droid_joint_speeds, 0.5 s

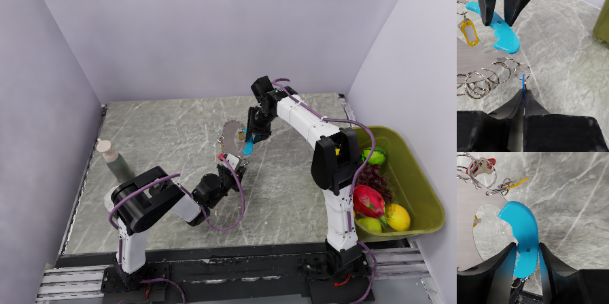R joints 22 123 112 -56 -9 33, 429 -83 132, 29 28 -92, -10 -94 -32, 27. L joints -50 114 36 73 -9 -6, 324 -47 95, 75 -65 -8, -65 -76 9, 4. Camera -141 19 881, 57 -2 -82, -6 -100 -2

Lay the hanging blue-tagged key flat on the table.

[0.13, 0.10, 0.07, -0.09, 0.23, -0.03, 1.00, -0.17, 0.08, 0.01, -0.04, -0.36, -0.13, 1.00]
